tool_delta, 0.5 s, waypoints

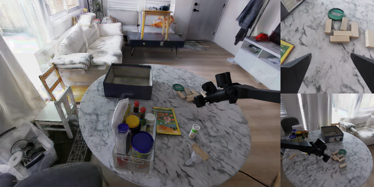R 386 513 602, -28 75 60, 91 0 42, 85. Camera 595, 4 63 78, 100 -6 0

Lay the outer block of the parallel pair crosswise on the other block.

R516540548498504503501
